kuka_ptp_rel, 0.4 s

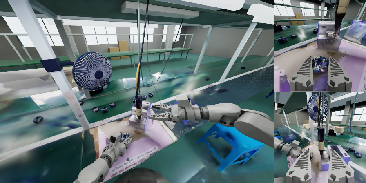R joints -76 -63 16 -131 52 -21 40, 424 -61 246, 37 87 -32, 92 -39 0, 85. L joints 99 12 8 -144 0 36 -4, 398 114 33, 81 -25 -53, -30 -96 0, 71. Base. Camera 49 25 629, 85 1 -53, 0 -100 -1

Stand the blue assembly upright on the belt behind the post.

R: PTP_REL {A1 -0.26, A2 0.05, A3 0.21, A4 0.02, A5 0.12, A6 0.33, A7 0.03}
R: GRIP(86.7)
L: PTP_REL {A1 -0.06, A2 0.16, A3 -0.33, A4 -0.07, A5 -0.09, A6 0.69, A7 -0.27}
L: GRIP(48.0)
